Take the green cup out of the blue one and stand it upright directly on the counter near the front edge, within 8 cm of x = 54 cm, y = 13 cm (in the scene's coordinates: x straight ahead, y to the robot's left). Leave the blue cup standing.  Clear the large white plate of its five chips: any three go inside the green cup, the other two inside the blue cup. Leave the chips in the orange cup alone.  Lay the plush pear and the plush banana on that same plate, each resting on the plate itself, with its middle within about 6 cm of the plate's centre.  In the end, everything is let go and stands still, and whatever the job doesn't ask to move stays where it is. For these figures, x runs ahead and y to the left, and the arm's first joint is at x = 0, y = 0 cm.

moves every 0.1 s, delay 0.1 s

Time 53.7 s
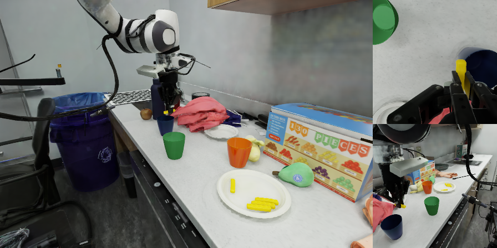C521 R482560436498600504436496577011e434463328

R491509521496500498490
R495510517496500497490
R498511512496501497490
R499512510496501497490
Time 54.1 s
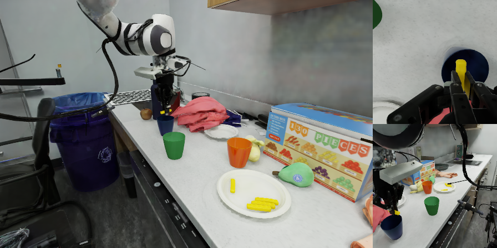C521 R478561442497600503434496575011e434465332

R499512509496501497490
R499511508496501497490
R499511509496501497490
R499511509497502497490
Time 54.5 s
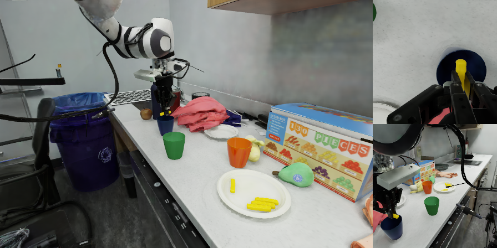C521 R477564444498600503433496574011e434467334

R500509507497502497490
R501507506497502497490
R502505505497502497490
R502504504497502497490
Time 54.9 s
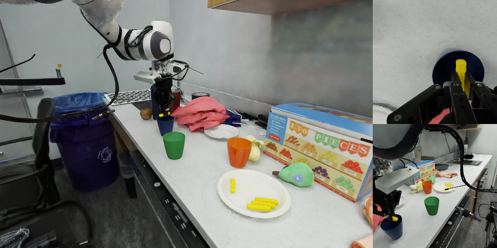C521 R476566445497600502432497574011e435469335

R502504503497502497490
R502504503497502497490
R501504502497502498490
R501503502498502498490
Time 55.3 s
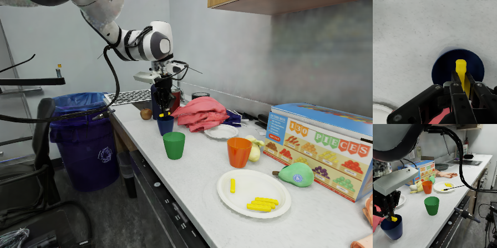C521 R476566446499600502433498574011e435469336

R502501501
R503500499
R502499498
R501499498
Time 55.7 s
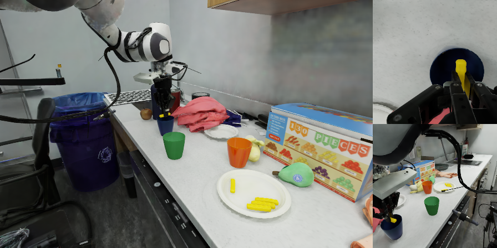C521 R476567447500600500434500575011e435471337

R500499498
R499499499
R499499499
R499499499
R499499499
hold
R499507498
R499514498
R499519498
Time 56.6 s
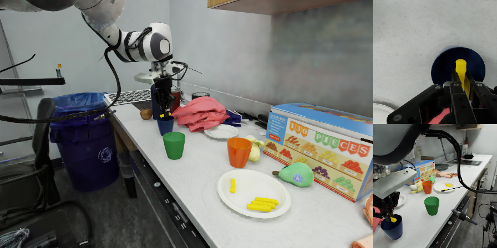C521 R477567446500600500434501575011e435471338

R499519499
R500519501
R500517502
R500516502
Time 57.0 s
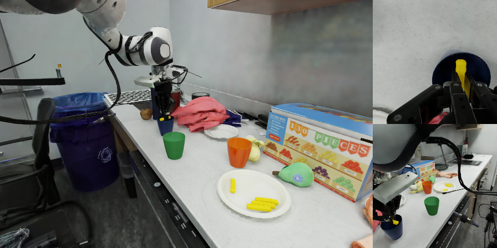C521 R476571445500600498434501575011e435472338

R500516502
R501516502
R501516502
R501513502
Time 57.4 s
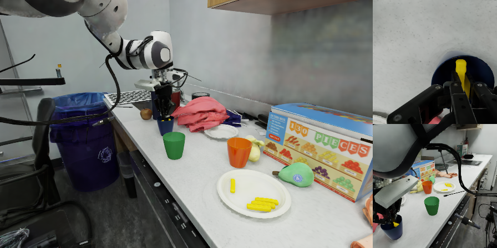C521 R476574446500600498434501575011e435472339

R501510502
R500507502
R500506502
R500505501
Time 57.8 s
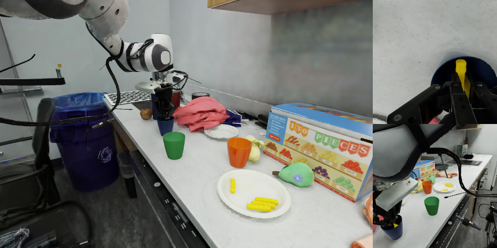C521 R476576446500600499434501575011e436473339

R500503500
hold
hold
hold
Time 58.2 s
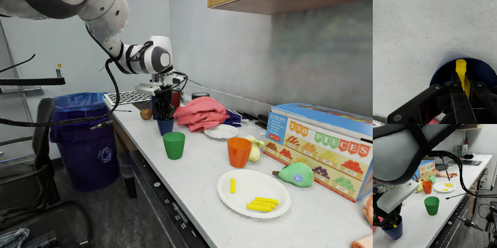C521 R476578446500600500434500575011e436473339

hold
R500499499500500500514
R500499499500500500514
R500499499500500501514
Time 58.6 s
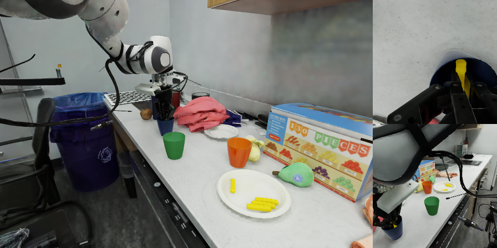C521 R476578446500600500434500575015e436473339

R500498499500500501506
R500483499
R500468499
R509457484500496501500
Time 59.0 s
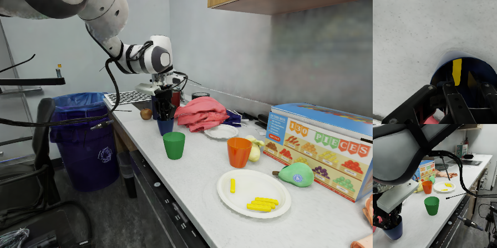C521 R477577446501600500434500575025e435472339

R518451468499493501500
R524462456499491501500
R526476448498490502500
R522489446498490503500
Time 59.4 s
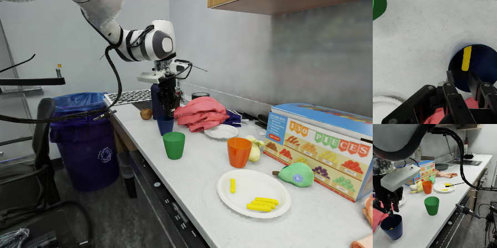C521 R483565441503600501431501572025e435467333

R512496458499491503500
R510499461500491504500
R511499462501491503500
R515499459501491503500
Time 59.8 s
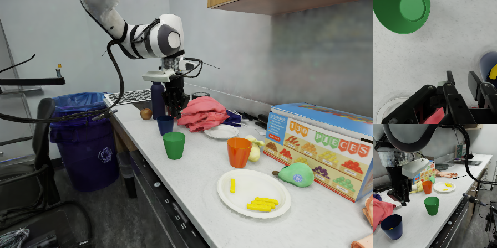C521 R490563429503600499427503568025e435463327

R511498467502492503500
R512498466502492503500
R513498465502491503500
R516499461502491503500
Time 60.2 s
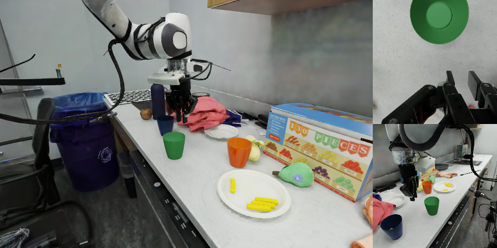C521 R495564418502600498422503563025e435459322

R512499468502492503500
R513499467502492502500
R514499466503491502500
R516499463503491502500
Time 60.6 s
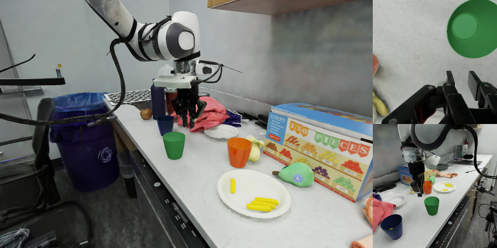C521 R502565407502600497418503557025e435457317

R512498470503492502500
R514498469503492502500
R514499468503492502500
R517500464502491502500
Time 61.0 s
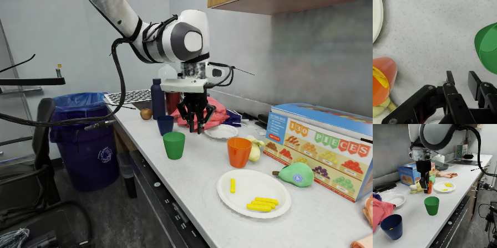C521 R508566396502600498415503552025e434455313

R513499471502492502500
R515500470503492502500
R516500469503491502500
R518501465503491502500
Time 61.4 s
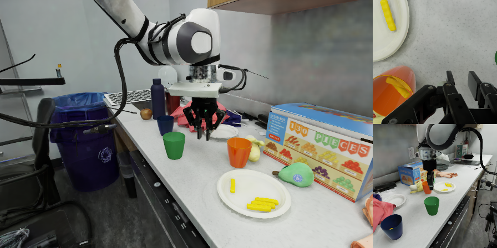C521 R514567386501600497412503546025e435454310

R514500472503492502500
R515502472503492502500
R516503471503491502500
R519505468503491501500
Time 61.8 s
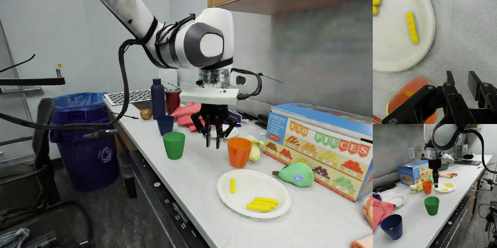C521 R520568375501600497409502541025e435453307

R515504474503493501500
R515507474503492501500
R513510476503492501500
R514511478503492501500
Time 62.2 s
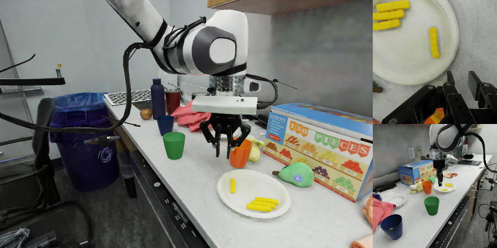C521 R525571365501600497406502535025e437453305

R513511480503493501500
R511509487503494501500
R508511493503495501500
R506512498503495502500
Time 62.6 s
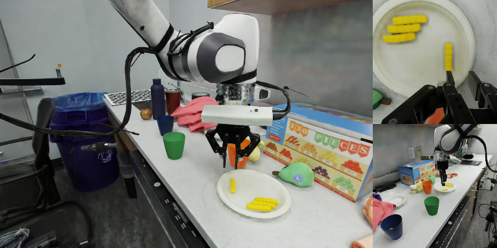C521 R528574358501600497405502531025e438453304

R505513500503496502500
R506513501503496501500
R507512501503497501500
R506512501503497501500
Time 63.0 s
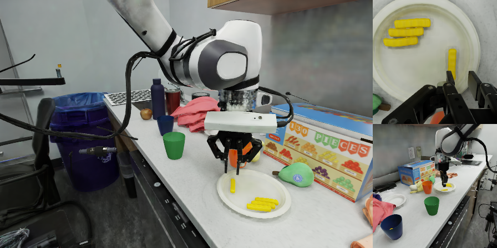C521 R529577356501600497404502528025e439454304

R506511501503497501500
R506510501503497501500
R506507503503497501500
R505505504503497501500
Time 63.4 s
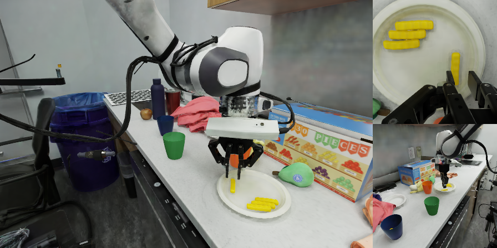C521 R530580355501600497404502527025e440454304

R504503504503498501500
R504502505503498501500
R504502505503498501500
R504502505503498501500
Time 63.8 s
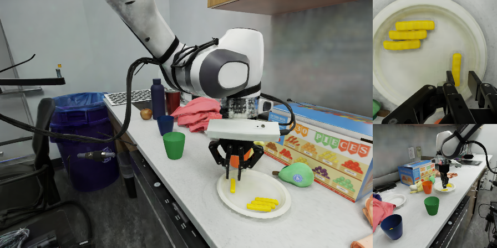C521 R530580355501600498404501526025e441455304

R504502504
R503501503
R502500503
R502499504
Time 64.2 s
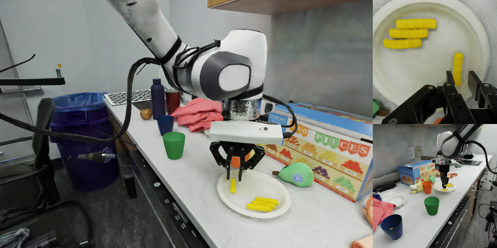C521 R530581355500600500403500525025e441455304

R502499504
R501499503
hold
hold
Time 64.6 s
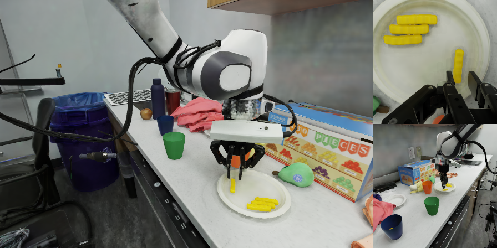C521 R531581356500600500403500525025e441455304

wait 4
R499504497500501501500
R498508496500502501500
R498508496
R499510496
R499510497500502500500
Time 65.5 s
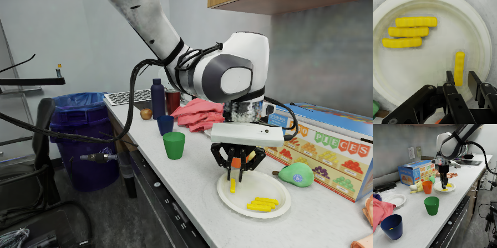C521 R531582355499600500403499526025e442456305

R499510497
R501510497
R503510498
R504510498
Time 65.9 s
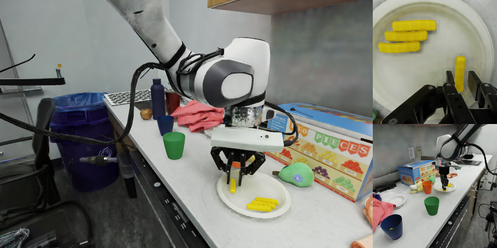C521 R531585355498600500404498526025e444456305

R503508499
R502505499
R502502500
R502501500
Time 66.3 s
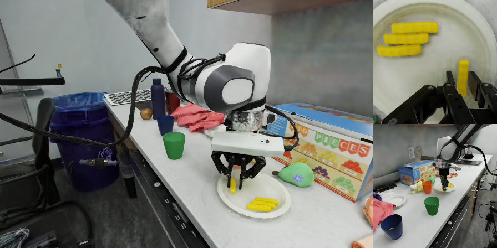C521 R531587354498600500404498527025e445457306

hold
hold
hold
hold
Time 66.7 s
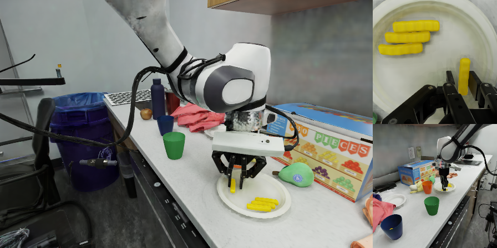C521 R532587355499600500404499527025e445457306

R499501498
R498501498
R498501498
R498500499
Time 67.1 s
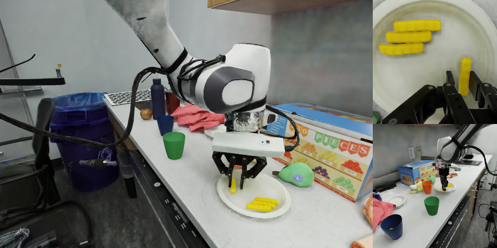C521 R532587355499600500404499527025e445457306

hold
hold
hold
R499498500499501499475
R499498500499501499475
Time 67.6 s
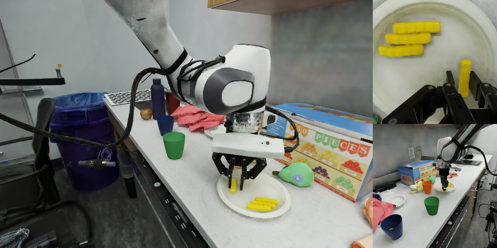C521 R532588354499600500404499527024e445457306

R499498500499500499477
R499498500499500500487
R499493499499500500489
R500487498499500500489
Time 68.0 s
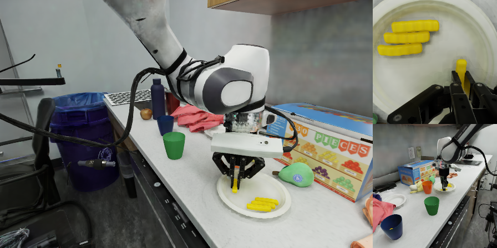C521 R532588355500600500404499528011e445457306

R497474502499502500489
R494463506499504500490
R483456521499508501490
R474454536499510501490
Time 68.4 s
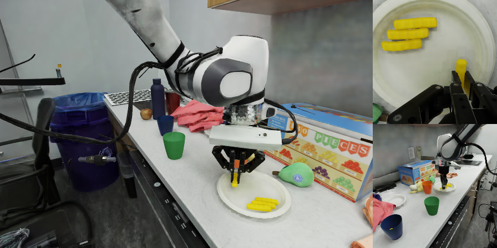C521 R531582356501600501405500531011e442455305

R470462542499511501490
R470471544498510501490
R473480541498509501490
R484488526497506502490
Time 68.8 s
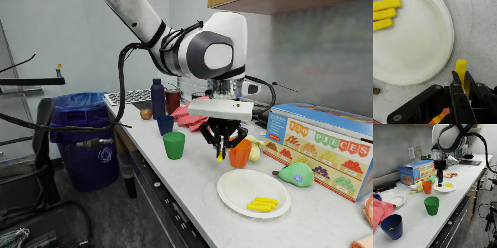C521 R522571369501600502409500541011e435452305

R486490525497507502490
R486491527497507501490
R482490534498508501490
R486492528498506501490
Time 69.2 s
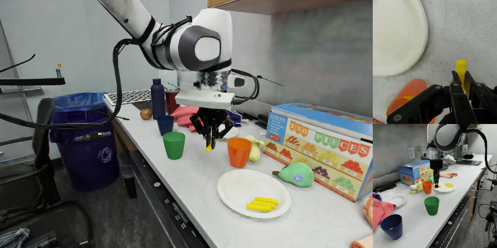C521 R516568378501600502412500548011e433452306

R484493530497506501490
R484493531497507501490
R482493537497508501490
R488496530497506501490
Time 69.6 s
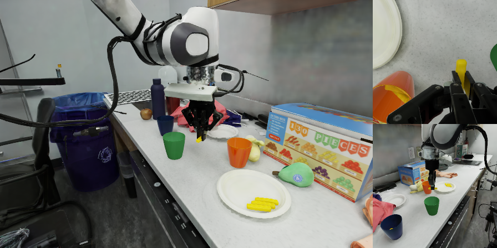C521 R510566387501600502416499555011e432452308

R487497532497506501490
R487498534497507501490
R484498539497508502490
R489499531497506502490
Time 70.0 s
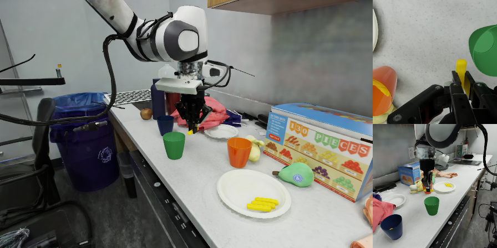C521 R504564397501600503421499561011e431453310

R488499533497506501490
R488499535497507501490
R484498540497508501490
R489499533497506501490
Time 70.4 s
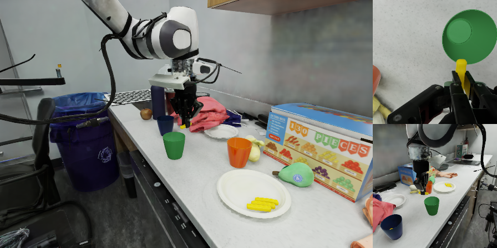C521 R499563405501600503425499566011e431454313

R488499534497506501490
R487499536496507501490
R484499541496508501490
R488500533497506501490
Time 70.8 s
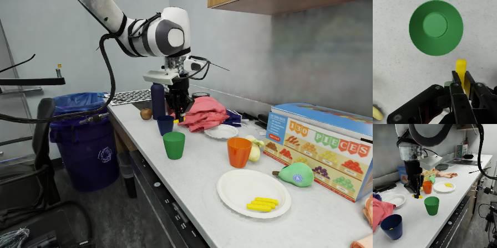C521 R492561416501600503430499572011e431456318

R487502535497506501490
R487503536497507501490
R485502541497508501490
R489503533497506501490
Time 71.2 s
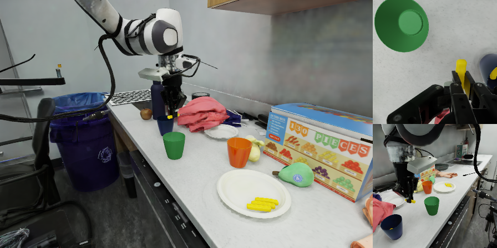C521 R487560424501600503435498576011e431458322

R488505534497506501490
R489507533497507501490
R490507533497507501490
R490508531497506501490
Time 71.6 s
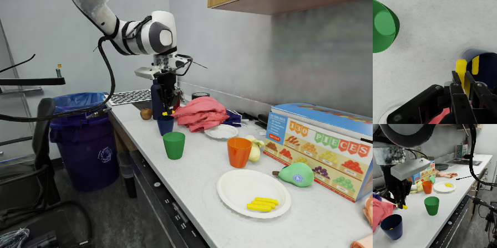C521 R482560434500600503441498580011e431461327

R494507525496504501490
R497510520496503500490
R500511516497503500490
R501512513497502500490
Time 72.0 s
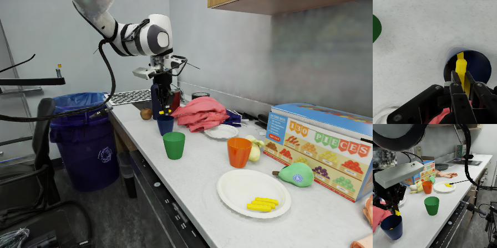C521 R477562441500600502445498584011e432465332

R501512511497502501490
R501511510497502501490
R501511510497502501490
R500511510
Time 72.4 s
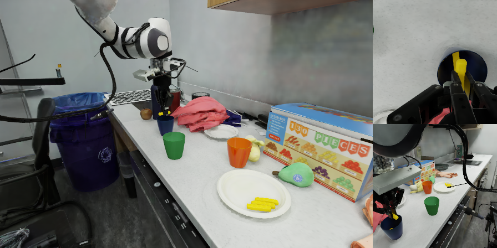C521 R476564443500600502447499585011e432467334

R501509509
R502507507
R503506505
R504504503
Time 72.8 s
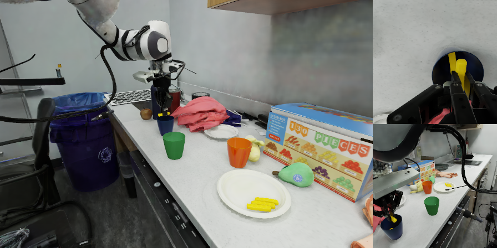C521 R476566445500600502448498585011e432468336

R504504502
R504503503
R503502504
R501501503
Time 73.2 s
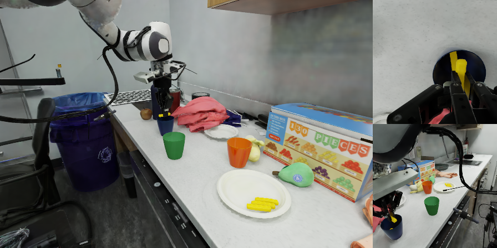C521 R476567446500600500448500585011e433470337

hold
hold
R500499498
R501499498
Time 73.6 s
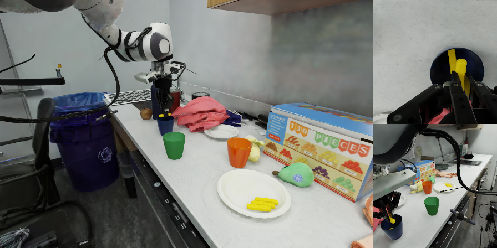C521 R476567447500600499448501585011e434471338

R500499498
R500499498
R499499498
R499499498
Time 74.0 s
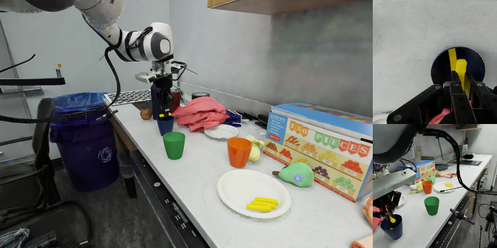C521 R477567447499600499448500585011e434471338

R499499498
R499499498
R499508498
R499515498
R499520498
R500519499
R501518502
R502517503
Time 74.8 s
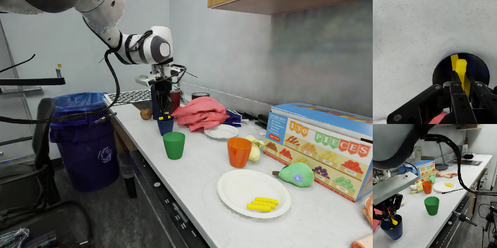C521 R476570445499600498448501585011e434471339

R502516503
R502516503
R502516503
R502515503
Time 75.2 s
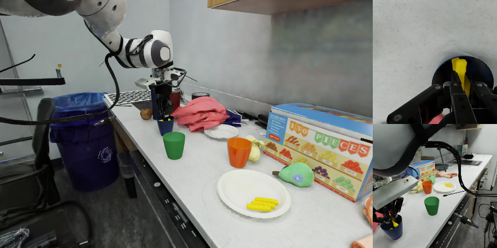C521 R476573445499600498448501585011e435472339

R503513503
R503510503
R503508503
R503506503
